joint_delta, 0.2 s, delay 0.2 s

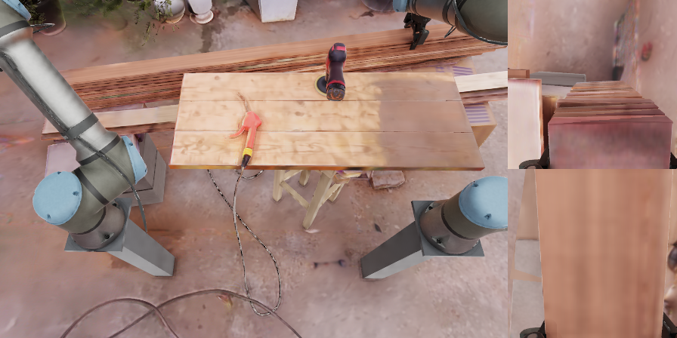R joints -86 -144 -66 -60 92 85, 792 -566 661, 0 0 -100, -99 -16 0, 78. L joints -46 -130 -94 -48 89 -55, 562 858 656, 0 0 -100, 99 16 0, 78. Camera -267 23 1595, 45 3 -89, 2 -100 -2

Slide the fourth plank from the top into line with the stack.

R500500500499499500510 L500500500501500500510
